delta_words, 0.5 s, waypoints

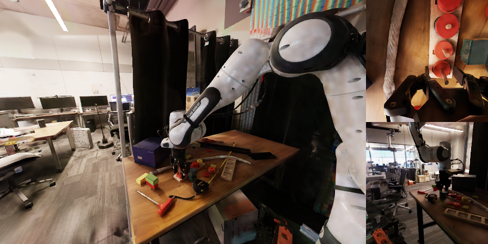R -31 434 573, 0 100 -1, 67 0 -74, 53. Camera 457, -1 24 97, 100 3 0

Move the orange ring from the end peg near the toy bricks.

R right 2 up 3 tipaway 0 open 1
